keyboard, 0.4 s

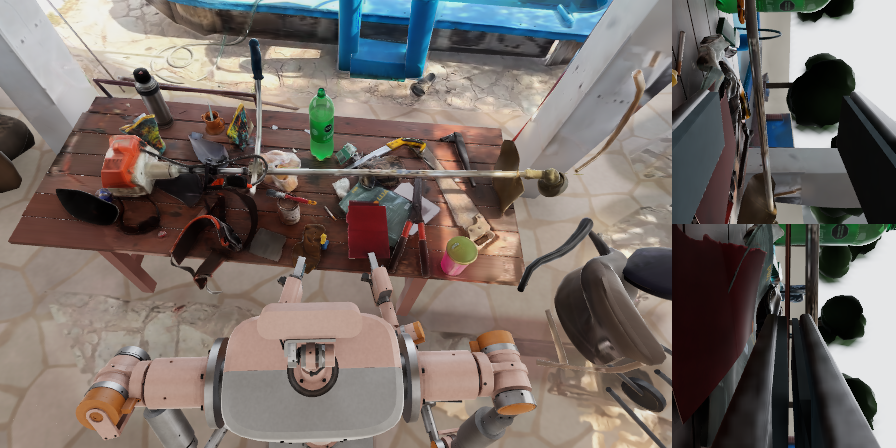R 155 1243 602, -21 2 98, 0 -100 2, 1. L -83 1159 533, 23 -3 97, 1 -100 -4, 42. Camera 1316, 2 86 51, 100 -2 0

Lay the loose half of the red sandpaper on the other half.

R> d7 f18 w12 x1
